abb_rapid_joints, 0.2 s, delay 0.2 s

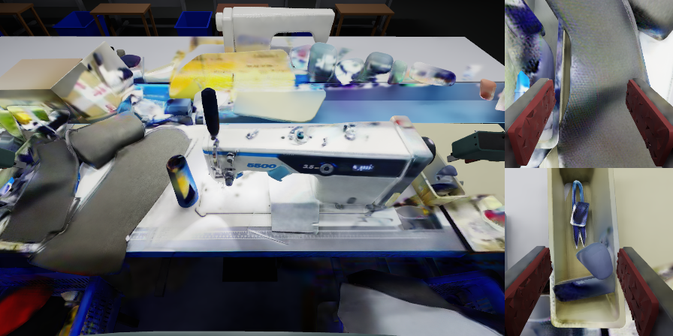R joints 151 -45 50 86 50 -86 -152, 612 -574 162, 46 -3 -89, -8 -100 -1, 38. L joints -116 -57 79 -99 -33 94 3, 589 674 146, 49 1 -87, 2 -100 0, 43. Base. Camera 161 2 656, 64 0 -77, 1 -100 0
T_ROB_R: MoveAbsJ [151.1,-45.1,50.4,85.9,49.8,-86.0,-152.1], vmax, fine, tool0;
T_ROB_R: g_MoveTo 38.0;
T_ROB_L: MoveAbsJ [-115.6,-57.1,78.6,-99.4,-33.3,94.3,3.2], vmax, fine, tool0;
T_ROB_L: g_MoveTo 42.7;
Set_base [0.0,0.0,0.0];

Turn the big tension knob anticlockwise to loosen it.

T_ROB_R: g_MoveTo 37.9;
T_ROB_L: MoveAbsJ [-109.1,-67.0,87.3,-123.0,-20.7,100.7,-12.3], vmax, fine, tool0;
T_ROB_L: g_MoveTo 42.2;
